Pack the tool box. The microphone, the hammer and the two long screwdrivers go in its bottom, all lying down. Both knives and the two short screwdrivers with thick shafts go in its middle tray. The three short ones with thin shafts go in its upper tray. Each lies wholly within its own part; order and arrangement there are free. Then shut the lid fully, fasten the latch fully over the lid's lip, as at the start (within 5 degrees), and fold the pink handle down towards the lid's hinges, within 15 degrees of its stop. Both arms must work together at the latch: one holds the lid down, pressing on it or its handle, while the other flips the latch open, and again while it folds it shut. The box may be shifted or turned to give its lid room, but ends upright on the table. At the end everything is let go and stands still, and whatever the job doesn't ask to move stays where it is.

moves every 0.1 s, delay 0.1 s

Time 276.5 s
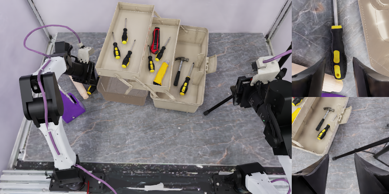C560 R569659355485534593599498516046 L436729406547580537585469458043

L504518500496499500500
L504518499495499500500
L505518499495499500500
L504516499495499500500
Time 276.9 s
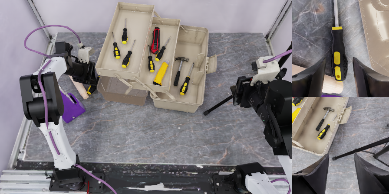C560 R569659355485534593599498516046 L437731406547580536585469458043

L503509500
L500501502
L499497503
L499497503
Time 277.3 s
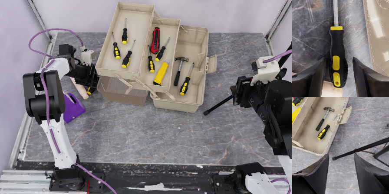C560 R569659355485534593599498516046 L438735405547582533586467460043

L499497503
L499497503
L499497502
L499497502
L499497502
L499497502
L499497502
L499497502502501500460
L499497502502501500460
L499497502501500500469
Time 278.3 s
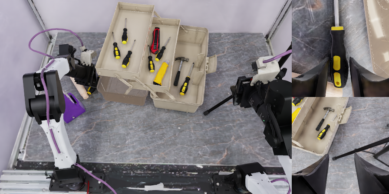C560 R569659355485534593599498516046 L438735405547582533586467460031

L500497502501501500472
L501497501501501500472
L501497501501501500472
hold
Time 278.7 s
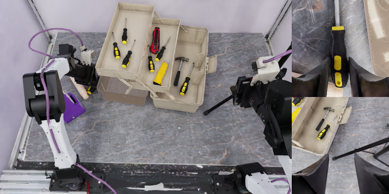C560 R569659355485534593599498516046 L437735405547582534586467460029

hold
hold
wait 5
L495476496
L489454492
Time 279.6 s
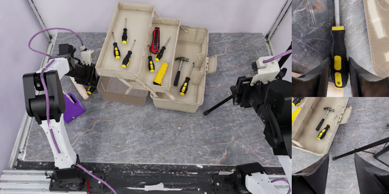C560 R569659355485534593599498516046 L437735405547582533586468460029

L486434500501500497490
L485421509502500494490
L487421514503500491490
L492429510501500489490
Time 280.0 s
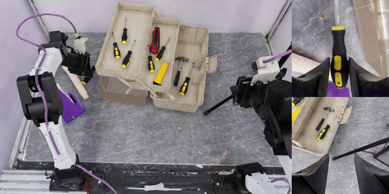C560 R569659355485534593599498516046 L433714411547579539585470457029

L499440498500501489490
L502448493500501491490
L506451486502500494490
L508446485507499498490
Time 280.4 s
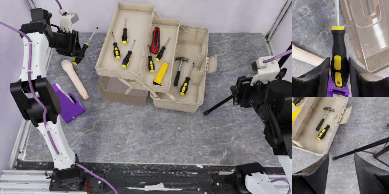C560 R569659355485534593599498516046 L431689416551572547584471454029

L514439482512497502490
L520427481517496505490
L529423481520494508490
L538430483520493509490
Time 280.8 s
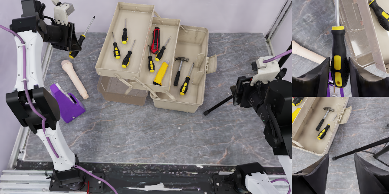C560 R569659355485534593599498516046 L434671411548567557585479452029

L547448488516491507490
L549465494512489505490
L545484501506488502490
L540495507503487501490
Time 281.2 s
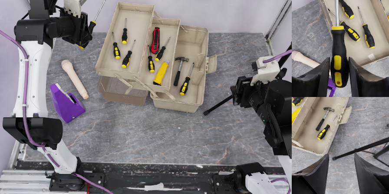C560 R569659355485534593599498516046 L451649403544557569586496449029

L535500510501486500490
L522501511501487499490
L524501510501489499490
L528501511501489498490
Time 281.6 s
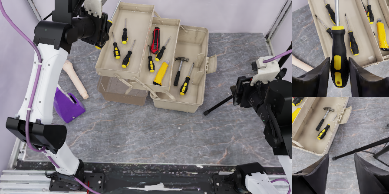C560 R569659355485534593599498516046 L465648401541557571588497452029

L537500511502490498490
L532501513502492498490
L533505513501492498490
L532508514500491498490
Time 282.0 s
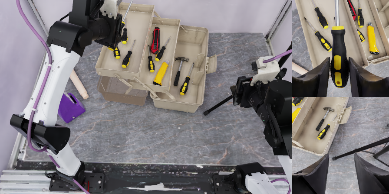C560 R569659355485534593599498516046 L476647399540557572589497454029

L538509512499490498490
L533508511500492498490
L534511507499492498490
L532515505498491499490
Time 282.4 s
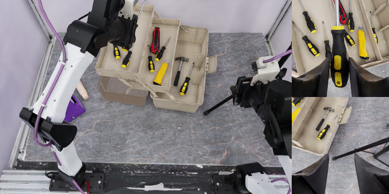C560 R569659355485534593599498516046 L487648398539558572589496455029

L537515505498491499490
L532515506498492499490
L533518503497493499490
L531520501497492500490
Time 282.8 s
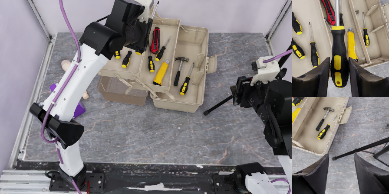C560 R569659355485534593599498516046 L498650395539559571590495456029

L537519499498491500490
L530517501499492500490
L532520499498492499490
L530523499497491499490
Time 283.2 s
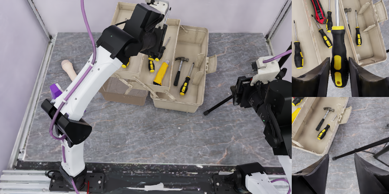C560 R569659355485534593599498516046 L508654391538560570590494457029

L535524498498491498490
L528522501498491499490
L531526498498492498490
L531527500497491497490
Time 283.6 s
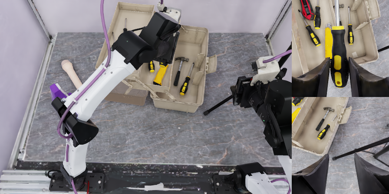C560 R569659355485534593599498516046 L517659387537563569591492459029

L535529498497490496490
L530527502498491497490
L530533504496491497490
L528535508495490495490
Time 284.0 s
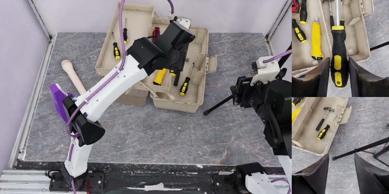C560 R569659355485534593599498516046 L525666383536566566592489461029

L529539509494489494490
L524533510495491495490
L523538510494492496490
L522542510492493497490
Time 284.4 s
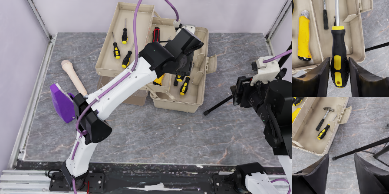C560 R569659355485534593599498516046 L531675383534570563593484467029

L523548511490492496490
L519541511491493497490
L516545510490493498490
L514544509489494498490
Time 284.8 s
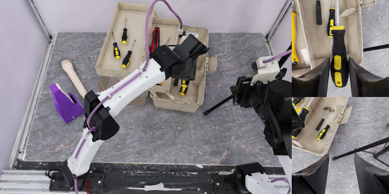C560 R569659355485534593599498516046 L536686383532575557594481472029

L512549508487493498490
L507544508489493499490
L504549510490493501490
L503551511492494501490
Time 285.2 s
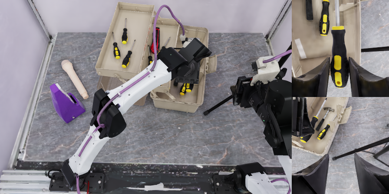C560 R569659355485534593599498516046 L540696383533580550594477476029

L503544511494494501490
L504551514496495501490
L505558517497495501490
L503551515498495501490
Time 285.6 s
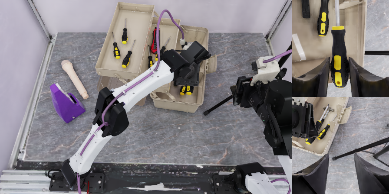C560 R569659355485534593599498516046 L541704384532583546594476478029

L503552516498495501490
L503548516499496501490
L503546516500496501490
L501541514500496501490
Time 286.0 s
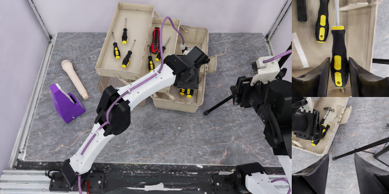C560 R569659355485534593599498516046 L543713386532583545595475479029

L499541512499496502490
L498538512499496502490
L498537512499496502490
L497537511499496502490
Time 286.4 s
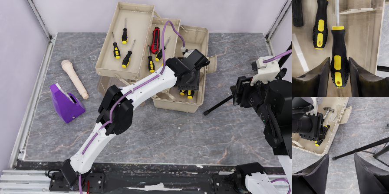C560 R569659355485534593599498516046 L544718388532583546594475479029

L496536510499496502490
L496534509499496502490
L496534509499496503490
L495535508499496503490
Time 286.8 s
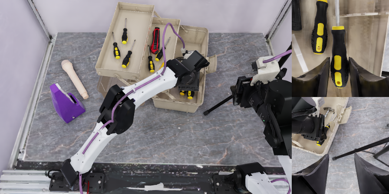C560 R569659355485534593599498516046 L545721389533583546594474479029

L495534507499496503490
L494529507499496503490
L494526507499496503490
L493525506499496503490
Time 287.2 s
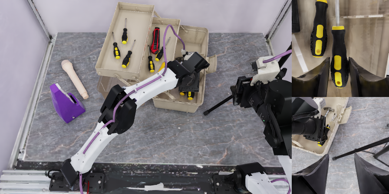C560 R569659355485534593599498516046 L546723389533583546594474479029

L493525506499496503490
L493524506499496503490
L493523506499497503490
L494518504499497503490
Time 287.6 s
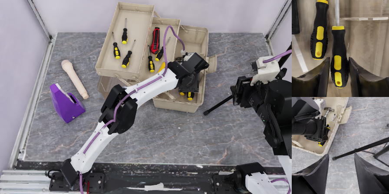C560 R569659355485534593599498516046 L545726390532583545595475480029

L496509503
L499499502
L499497501
L499497500
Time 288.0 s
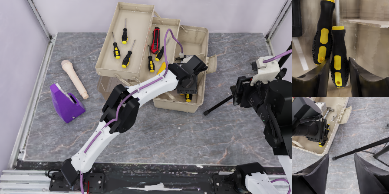C560 R569659355485534593599498516046 L544730391529584545596476482029

L499497500
L499497500
L499497499
L499497499
L499498499
L500498499
L499498499
L500498499500500500514
L500498499500500500511
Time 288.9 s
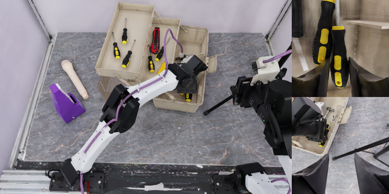C560 R569659355485534593599498516046 L544730391529584546596477483029

L500498499500500500510
L500498499
L500498499
L500498498
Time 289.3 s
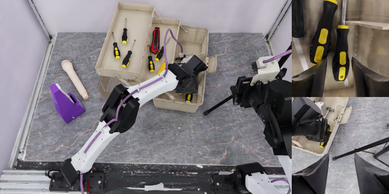C560 R569659355485534593599498516046 L544730391528584546596477483039

L498480493
L495461489
L492443484
L492427483
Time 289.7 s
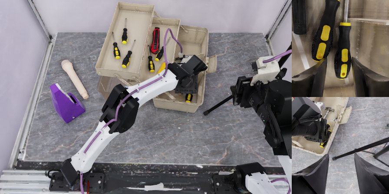C560 R569659355485534593599498516046 L542729390526585545596479483039

L496416485504500496500
L498413486506501495500
L499416484511501496500
L500420484514501496500
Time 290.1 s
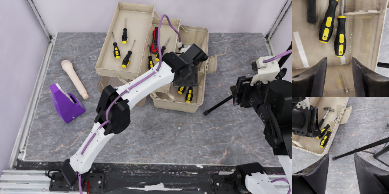C560 R569659355485534593599498516046 L539708388528583548596477483039

L495422485517499497500
L491419489519498497500
L480419495519496498500
L470422499519495499500
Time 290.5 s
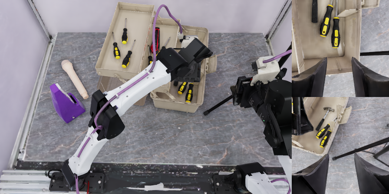C560 R569659355485534593599498516046 L538688384529575559596478481039

L457431504517494501500
L449439505516493504500
L447455507512493506500
L448469510509493507500
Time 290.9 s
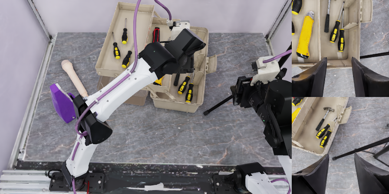C560 R569659355485534593599498516046 L527667384527564572596479483039

L452482513506493508500
L452489514504494509500
L454488513504495508500
L455487511504496507500
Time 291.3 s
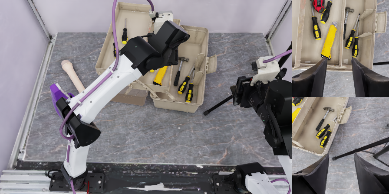C560 R569659355485534593599498516046 L513660388518560578598485490039

L454485511504496507500
L454484512504496506500
L456485513504496506500
L455489514503495506500
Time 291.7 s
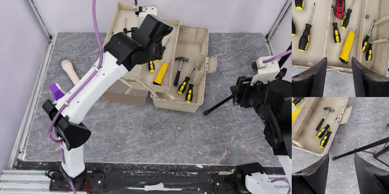C560 R569659355485534593599498516046 L498656392510559580599490495039

L456490514502495506500
L457491514502496506500
L456492514501496506500
L456493513501496506500
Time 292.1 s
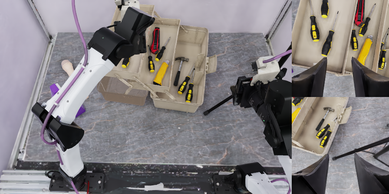C560 R569659355485534593599498516046 L484654397501558582600495503039

L458493512500496505500
L458495512499496505500
L458496512499497505500
L460497512498497505500
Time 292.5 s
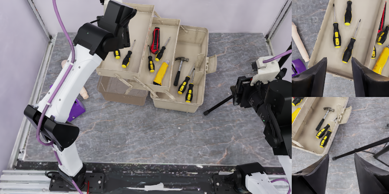C560 R569659355485534593599498516046 L469652401491557582599500511039

L460498512498497504500
L460500512497497504500
L462500512497497504500
L462504514497497504500
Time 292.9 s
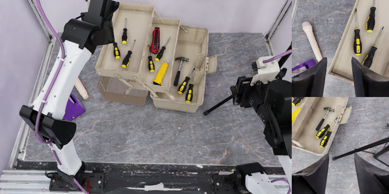C560 R569659355485534593599498516046 L454653405481558579598505519039

L464507516496497503500
L466510518496497503500
L467517521495496503500
L469523524495496503500
